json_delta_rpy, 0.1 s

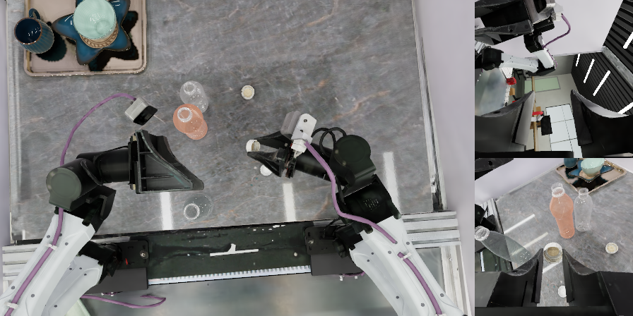R 235 -86 233, 41 89 -22, 87 -45 -22, 28. L 177 36 353, 0 -99 16, 1 16 99, 54. Camera 171 -45 931, 6 0 -100, -8 -100 -1

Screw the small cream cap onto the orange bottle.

{"right": {"position": {"x": -5.8, "y": 7.4, "z": 12.1}, "rotation": {"roll": 2.8, "pitch": -1.9, "yaw": 2.2}, "grip": 0.00}}
